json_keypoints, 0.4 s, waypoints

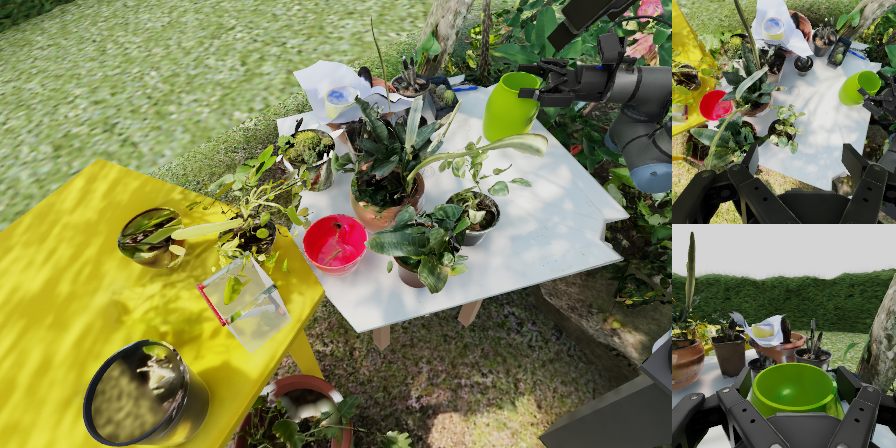R 599 118 151, 74 67 0, 67 -74 0, 88. L 378 375 426, 47 0 -88, 1 -100 0, 88. Camera 153 822 659, 56 -25 -79, -54 -84 -11
{"right": {"points": [510.0, 37.8, 151.3, 562.8, 158.2, 151.5, 635.0, 78.4, 151.4]}, "left": {"points": [321.7, 374.7, 531.9, 378.6, 321.2, 426.1, 377.6, 428.8, 425.9]}}

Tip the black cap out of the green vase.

{"right": {"points": [514.0, 41.5, 144.2, 568.0, 160.6, 144.2, 637.8, 83.5, 144.1]}}
